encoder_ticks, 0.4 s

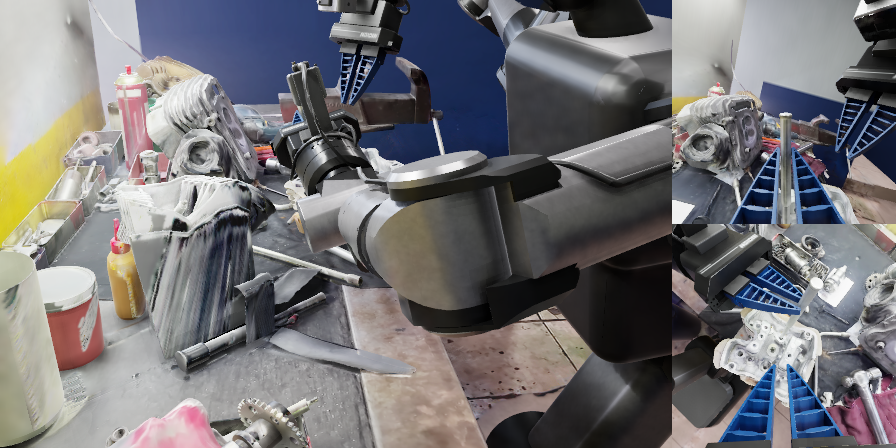R joints 58 -99 -101 -124 54 -84 85, 281 -278 199, 32 31 -90, 69 -72 0, 11. L joints -84 37 -84 -103 -88 26 -92, 354 -234 181, 17 -97 18, -95 -12 27, 12. Camera 401 735 432, -9 -91 -40, -100 10 0
2705,918,896,635,2661,1096,3013,11,1092,2472,1097,874,1052,2344,1006,12

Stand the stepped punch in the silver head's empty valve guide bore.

2705,918,896,635,2661,1096,3013,10,1099,2468,1093,875,1049,2348,1011,0
